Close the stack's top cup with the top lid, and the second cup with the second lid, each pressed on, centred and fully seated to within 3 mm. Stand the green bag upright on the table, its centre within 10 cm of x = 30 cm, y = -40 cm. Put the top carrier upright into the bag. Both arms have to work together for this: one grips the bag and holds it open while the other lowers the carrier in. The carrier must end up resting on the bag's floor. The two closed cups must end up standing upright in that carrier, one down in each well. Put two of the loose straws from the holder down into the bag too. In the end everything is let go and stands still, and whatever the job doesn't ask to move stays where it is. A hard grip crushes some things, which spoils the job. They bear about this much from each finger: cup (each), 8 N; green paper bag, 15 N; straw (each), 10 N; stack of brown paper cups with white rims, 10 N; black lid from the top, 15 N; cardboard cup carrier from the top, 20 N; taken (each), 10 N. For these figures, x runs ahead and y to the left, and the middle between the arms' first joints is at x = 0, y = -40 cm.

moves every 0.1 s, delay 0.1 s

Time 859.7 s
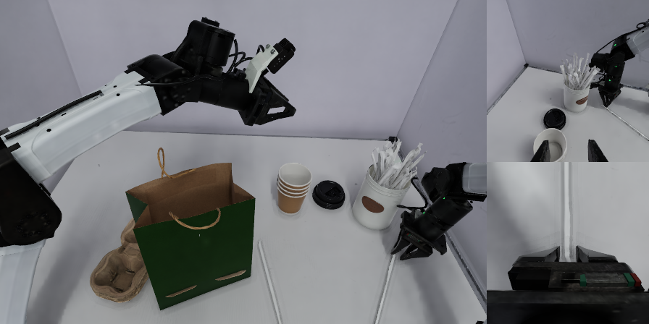C541 R596663354467594494417474550020 L522576379590536525527502404031

R501509504
R501508505
R501507505
R501507504
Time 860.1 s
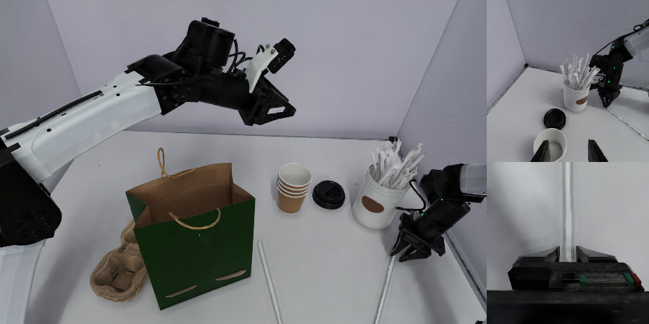C541 R596665354467594493417474550020 L522576379590536525527502404031

R501507503
R501508502
R500508501
R500509500
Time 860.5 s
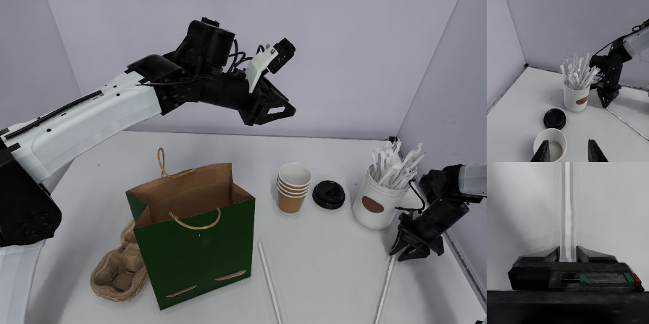C541 R596666355467594494417474550020 L522576379590536525527502404031

R500509499
R500510498
R500509497
R500508496
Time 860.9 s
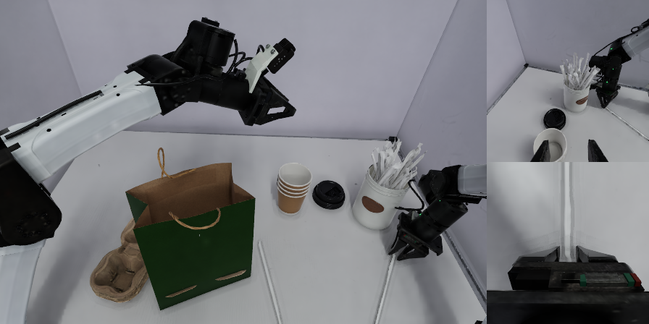C541 R596666356467594495417473549020 L522576379590536525527502404031

R500508496
R500500500
R500500500500500500500
R500499499
R500498501
R501497500
R501497501
R501498500
R501499500
R501499500500500500487
R501499501500500500487
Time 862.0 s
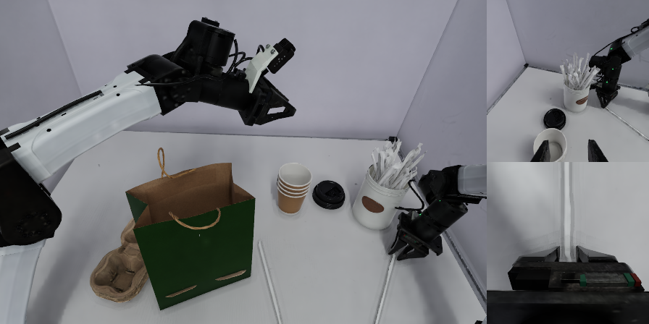C541 R596667356467594495417473550017 L522576379590536525527502404031

R501499501500500500492
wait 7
R499494499
R498489497
R497484495
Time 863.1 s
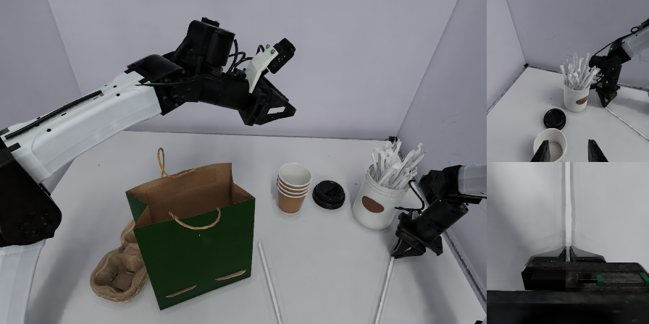C541 R596667356466594495417473550004 L522576379590536525527502404031

R496479495
R497480498
R497482502504500499500
R498486504504500499500
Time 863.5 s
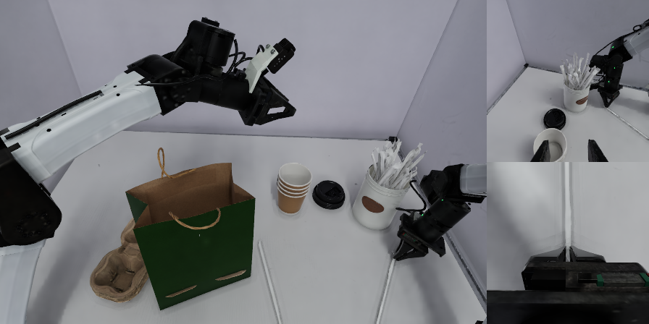C541 R596664353466594493418474550004 L522576379590536525527502404031

R498489504503500499500
R498489504503500499500
R498489504503500499500
R499490504503500499500
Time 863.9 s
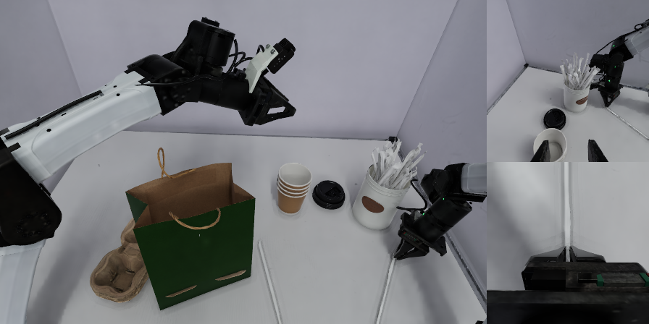C541 R596663353466594493418474550004 L522576379590536525527502404031

R499493503
R499497501
hold
R499502499
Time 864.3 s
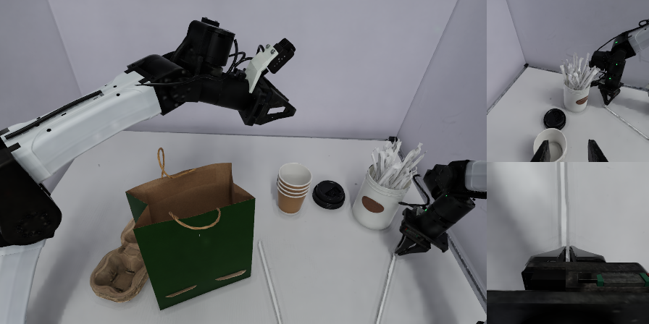C541 R596661355466594496418473550004 L522576379590536525527502404031

hold
hold
hold
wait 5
R500503497500500496513
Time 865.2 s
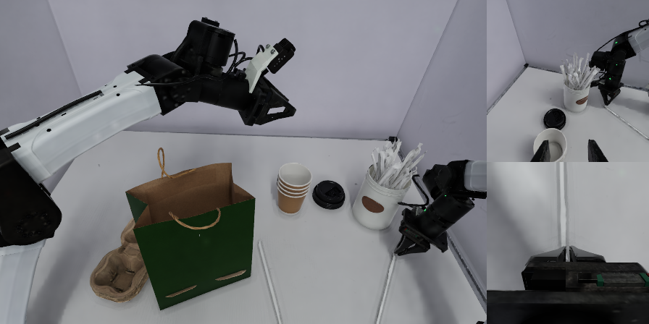C541 R596661355467594496418473550004 L522576379590536525527502404031

R500505495500501492513
R500506493500501489510
R501507491501502488500
R503508492501502491500
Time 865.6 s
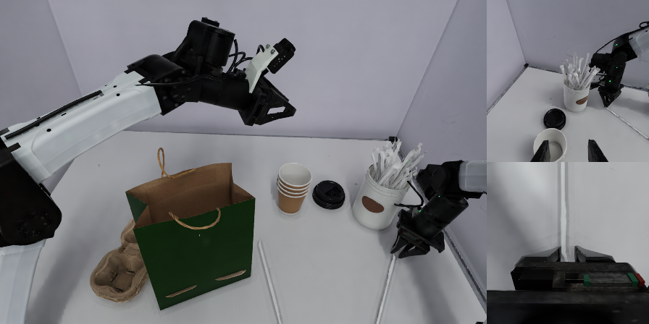C541 R595662354473596495415479549016 L522576379590536525527502404031

R505509494501503494500
R505510497501502497500
R504510497
R502510497
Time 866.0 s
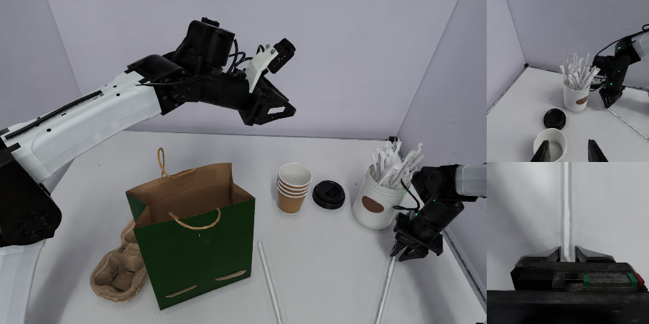C541 R595663353478597496415483550017 L522576379590536525527502404031

R502510496
R502511495
R502512494
R502512494
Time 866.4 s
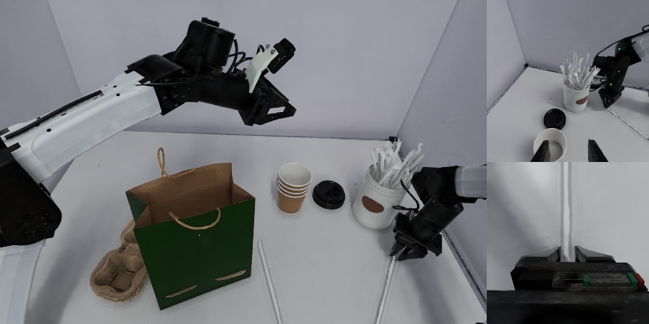C541 R595664354478598498415482549017 L522576379590536525527502404031

R502513493
R502514493
R502514492497501499500
R502513492497501500500
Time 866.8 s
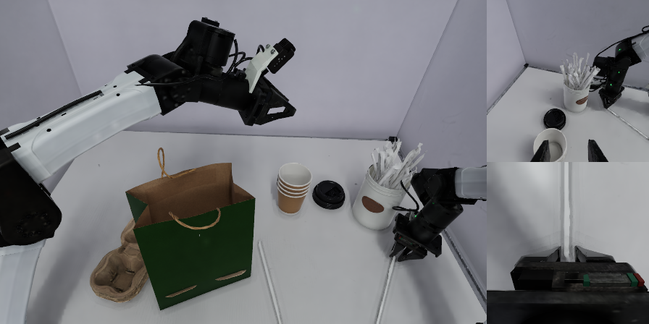C541 R595665354478598498415482549017 L522576379590536525527502404031

R501511492497501500500
R501510492497501500500
R501510491496501500500
R501510491496501500500
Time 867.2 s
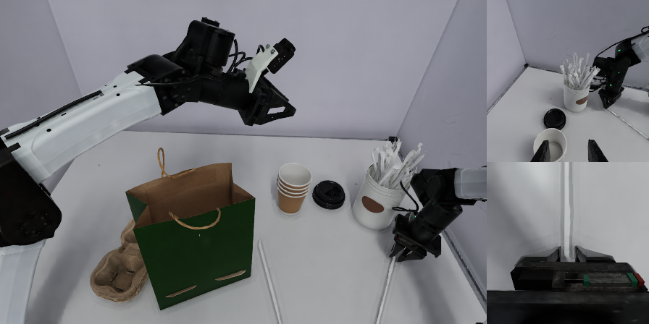C541 R595665354478598498415482550017 L522576379590536525527502404031

R501509492497501500500
R501506495
R500500500
R500500500
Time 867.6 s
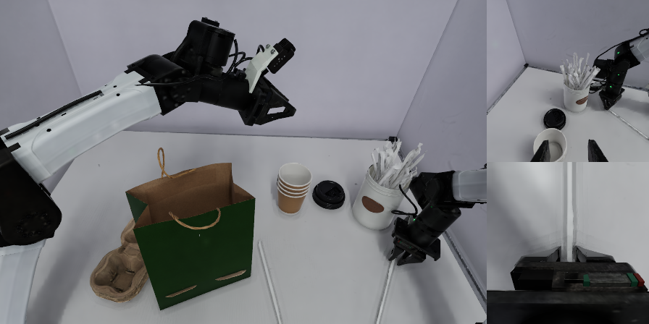C541 R595667353478598496415483550017 L522576379590536525527502404031

R500499500
R500498500
R500497501
R501496501
R500495502
R500494502
R500493502
R500492502
R500491502
R500491502
R500493502
R500494502
R500494504502499500490
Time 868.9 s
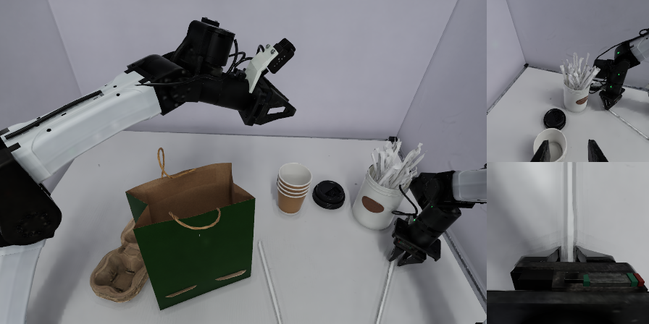C541 R595667352478597496416483551017 L522576379590536525527502404031

R501494504502499500490
R501494504501499500494
R500494504
R500494504
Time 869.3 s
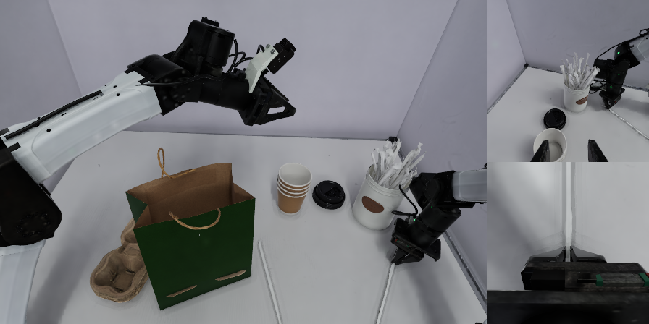C541 R595667352478597496416483551005 L522576379590536525527502404031

R500494504
R500494504
R500494504
R500496503
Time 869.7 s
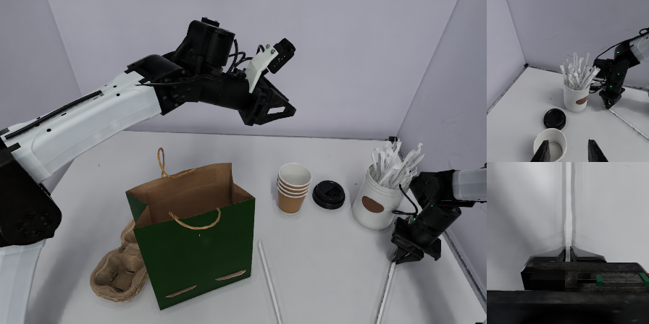C541 R595666352478597495416483551005 L522576379590536525527502404031

R500497502
R500498501
R500498501
R500498501
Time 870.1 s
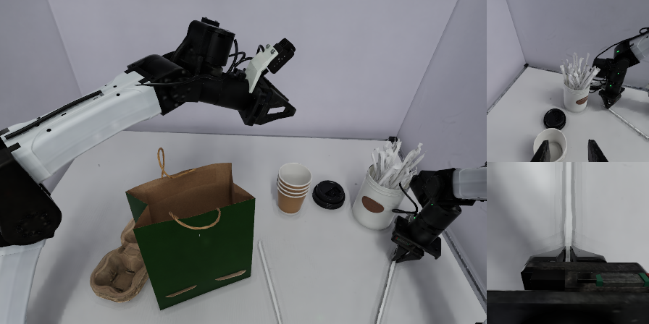C541 R595666353478597495415483551005 L522576379590536525527502404031

hold
hold
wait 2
R496489494503500499500
R492480487504500499500
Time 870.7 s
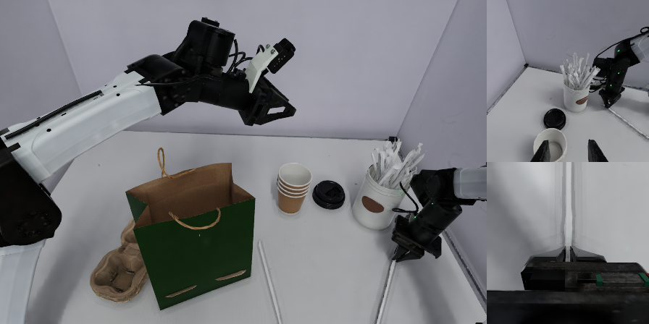C541 R595665353478598496415483550005 L522576379590536525527502404031

R488467480507499497500
R485463471507498496500
R486461470509498494500
R489459472511498493500
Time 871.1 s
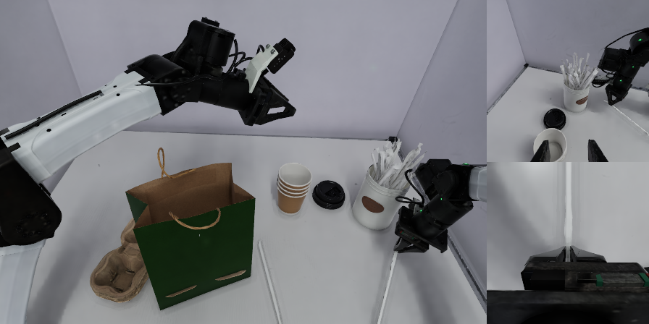C541 R592652351480598510413478543005 L522576379590536525527502404031

R491457477513498491500
R493457480515498490500
R494457484515498489500
R495454489517498489500
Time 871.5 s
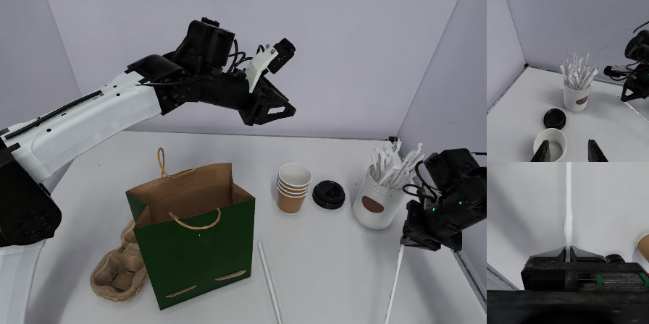C541 R587635345486595527408477532005 L522576379590536525527502404031

R495447498519499489500
R495444503521499489500
R495442510522500489500
R496441515522500489500
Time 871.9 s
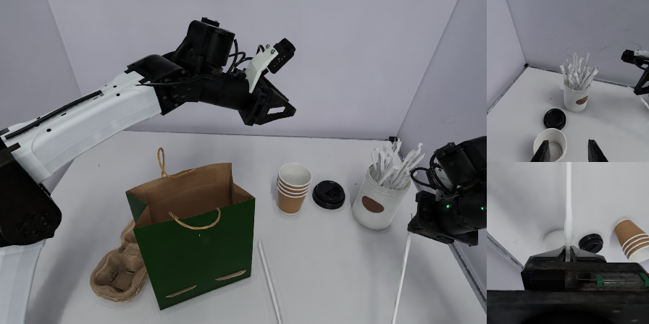C541 R583617342490588547404479520005 L522576379590536525527502404031

R496439524522501489500
R495437531523501489500
R494438539522501489500
R492441543521499489500
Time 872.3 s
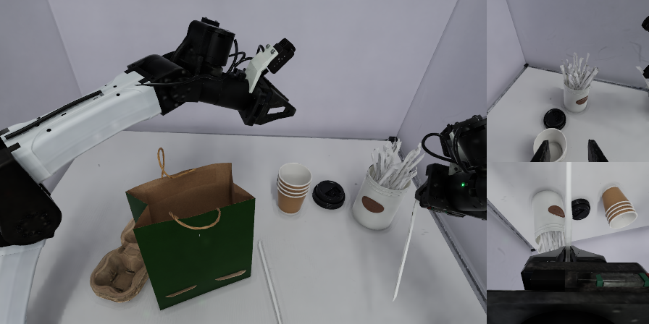C541 R580597347494575565402482511005 L522576379590536525527502404031

R491440547521498489500
R488437549523497490500
R486434551524496490500
R485432551525496491500
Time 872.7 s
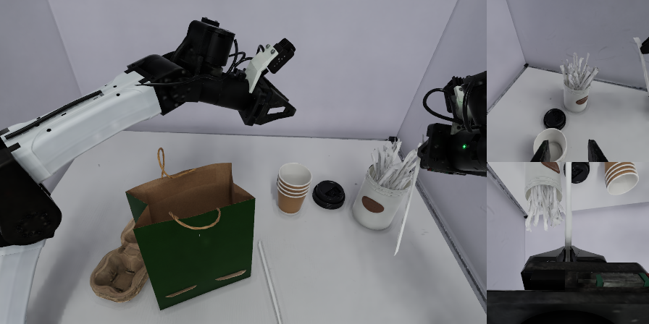C541 R578580356497563578401490505005 L522576379590536525527502404031

R484432552525496491500
R485431552525496491500
R489445550525496491500
R494460546523497492500
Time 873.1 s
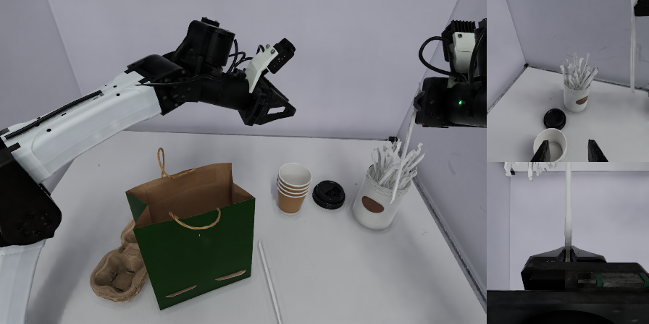C541 R573561368495546589400498496005 L522576379590536525527502404031

R499475540521498493500
R497485534516498495500
R496491530514497497500
R496490526514497498500
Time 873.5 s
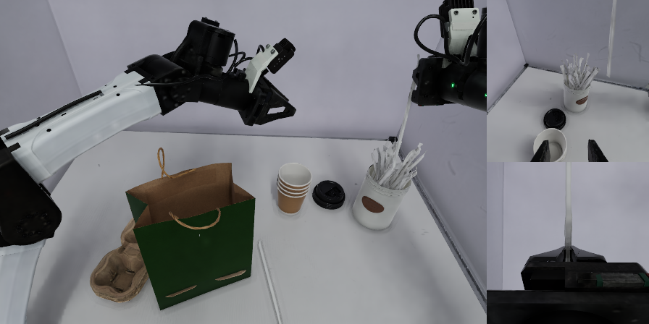C541 R574554376497532595400507494005 L522576379590536525527502404031

R497492524513497499500
R497493522512497499500
R497490520513496500500
R498490519513496500500
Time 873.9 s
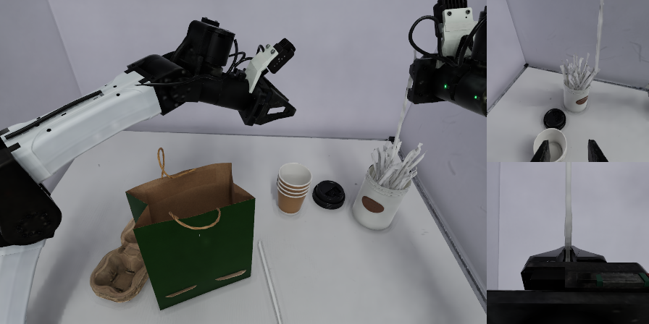C541 R575554380496526597401511493005 L522576379590536525527502404031

R498492518512496500500
R497492515510497501500
R496493512508498502500
R496493510507498502500
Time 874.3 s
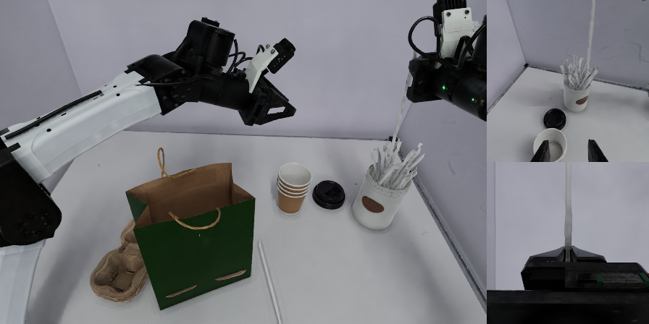C541 R575554383495520598401513492005 L522576379590536525527502404031

R496496509505499502500
R497498509504499502500
R497499509504499502500
R497499508504499502500
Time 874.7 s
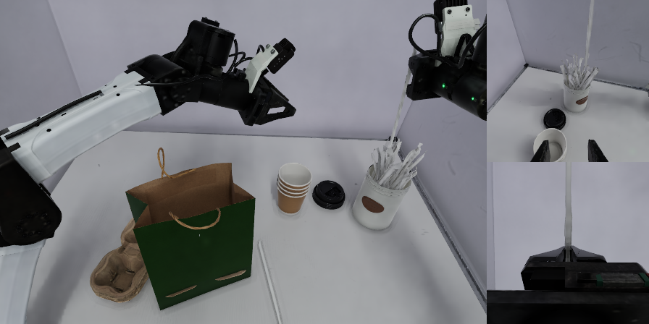C541 R575552383494517598401513491005 L522576379590536525527502404031

R498498507503500502500
R498496505503500502500
R499496503
R499500503
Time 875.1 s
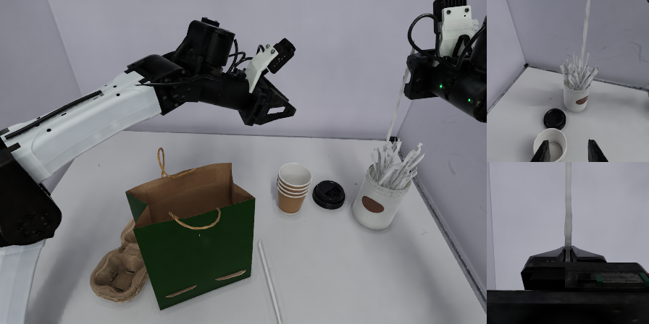C541 R574552385493514599401512491005 L522576379590536525527502404031

R499503503
R499505502
R500505502
R500504501
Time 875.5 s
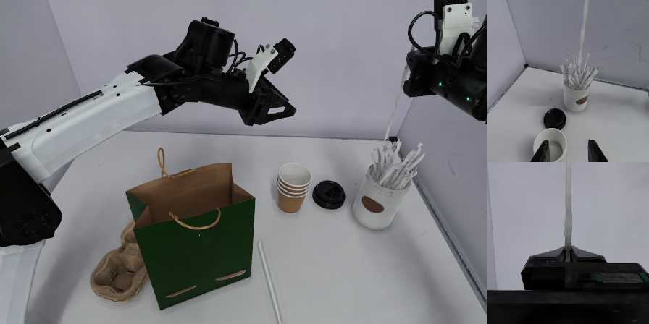C541 R574551385493513599401511491005 L522576379590536525527502404031

R500503500
R500503499
R500502499
R500502499
R500502499
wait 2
R502511503498500500500
R503520506497500500500
R505527509497500500500
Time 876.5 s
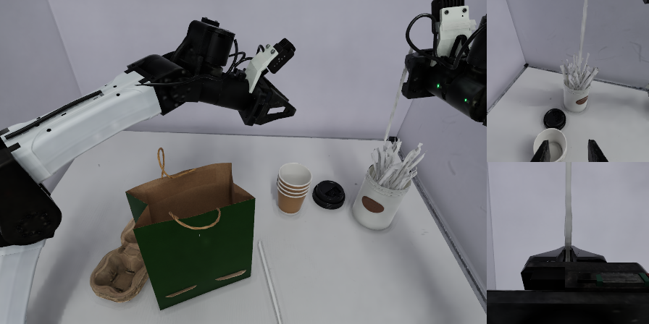C541 R574554386493515599401512491004 L522576379590536525527502404031

R505526509498500501500
R503519506
R502514503504499503500
R502511500506499503500
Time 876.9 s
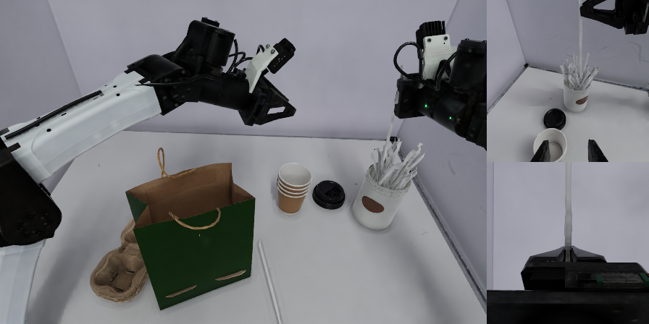C541 R576567388495523597401513491004 L522576379590536525527502404031

R503508498507499503500
R503494496509500504500
R503489497509500504500
R503488497509500504500
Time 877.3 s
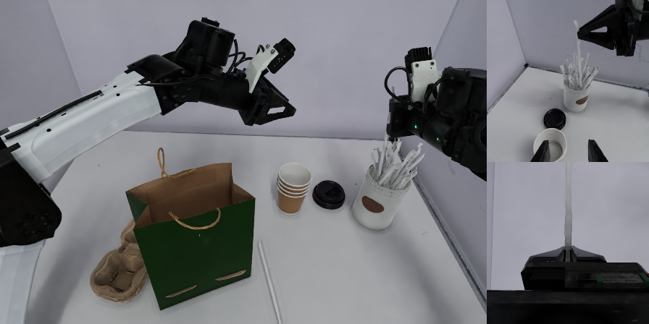C541 R576576389494525597401513491004 L522576379590536525527502404031

R504492497508500503500
R504492497507500503500
R503489498507499503500
R503487498507499503500
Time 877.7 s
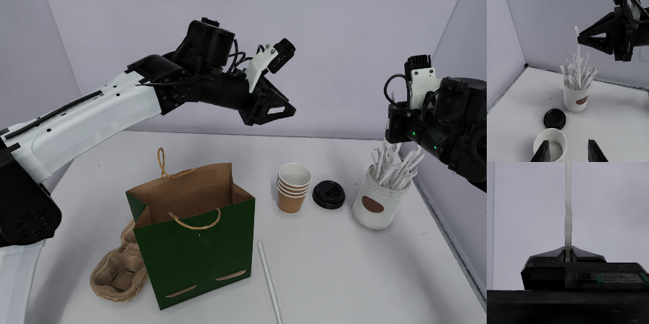C541 R577579389495524597401513491004 L522576379590536525527502404031

R503489497507499503500
R503491497507500502500
R502492497507500502500
R502490498507500502500
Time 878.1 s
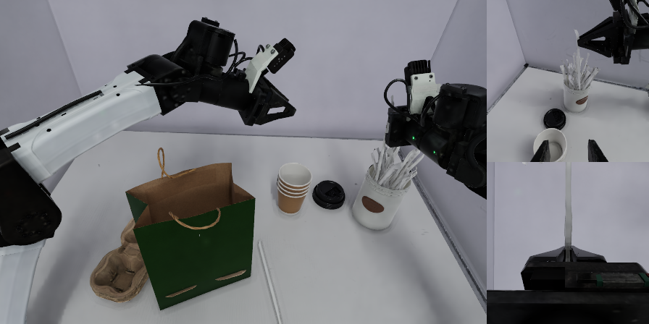C541 R577582389494523597401512491004 L522576379590536525527502404031

R502486498507500502500
R502482497507500502500
R502481497507500502500
R502482497506500502500
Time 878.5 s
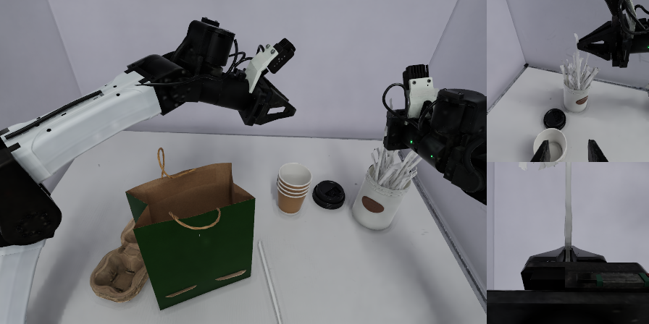C541 R577583389494523597401512491004 L522576379590536525527502404031

R502482497506500502500
R502485497505500502500
R502489499504500501500
R501495500
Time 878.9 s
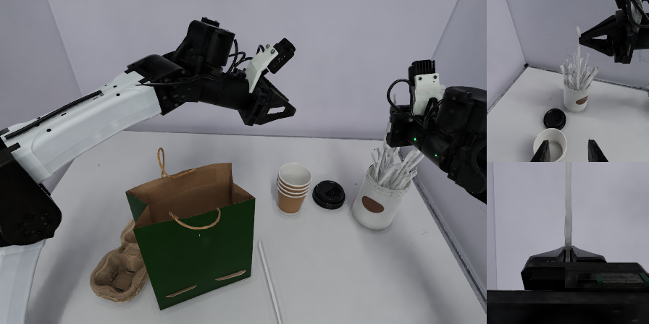C541 R577579388494518598401511492004 L522576379590536525527502404031

hold
R499502501
R499503501
R499503501
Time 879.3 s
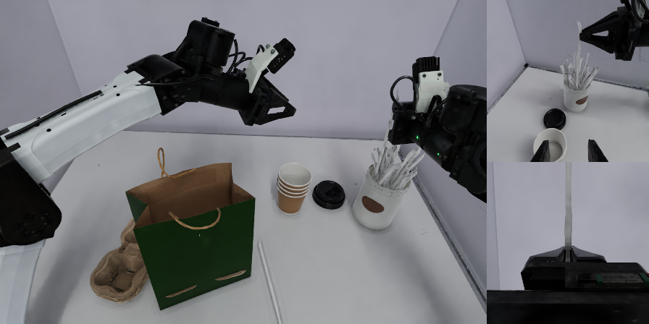C541 R578578388494516598401510492004 L522576379590536525527502404031

R499503501
R499503501
R499503501
R499503501
R499503501
R499503501
R499503501
R499503501
R499502500
R500502500
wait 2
R500504500
R500507499500502500500
R500510499500504500500
R500510500500505500500
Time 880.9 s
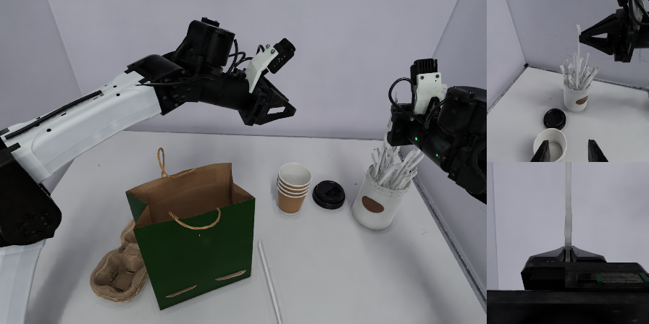C541 R578580388494518598401511492004 L522576379590536525527502404031

R501506500502506501500
R501502500503505501500
R502503500503506502500
R502503500503507502500
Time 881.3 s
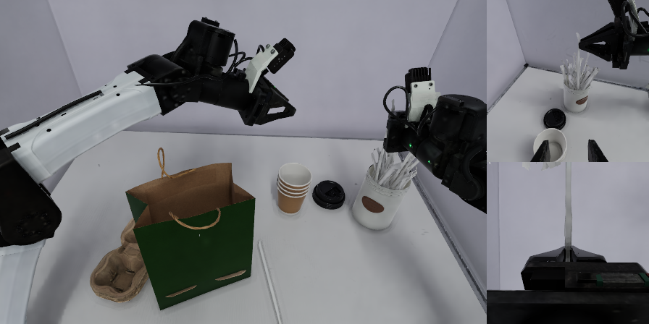C541 R578584388498519598401512495004 L522576379590536525527502404031

R502503500503507502500
R501505500502508502500
R503505500502508502500
R503505500503509503500
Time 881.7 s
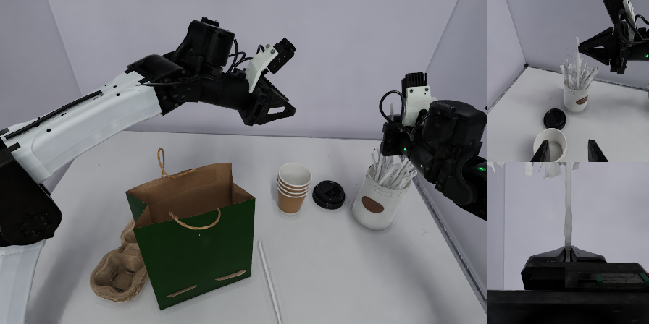C541 R578586388502519598401514499004 L522576379590536525527502404031

R504506500503509503500
R503505500503508503500
R503504500503508503500
R503504499503509503500
